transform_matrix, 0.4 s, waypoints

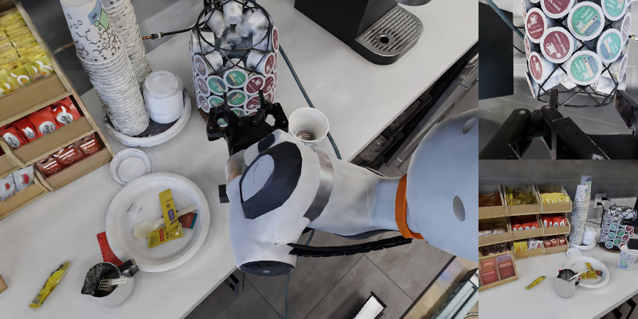R 608 -38 240, 79 -56 -26, 58 81 -1, 62. Camera 294 238 805, 35 -29 -89, -65 -76 0
matrix: -0.215 0.580 0.786 0.608 0.145 0.815 -0.561 -0.038 -0.966 -0.007 -0.259 0.240; gripper: 0.062

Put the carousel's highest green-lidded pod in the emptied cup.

matrix: -0.205 0.583 0.786 0.633 0.142 0.813 -0.565 -0.047 -0.968 -0.004 -0.250 0.225
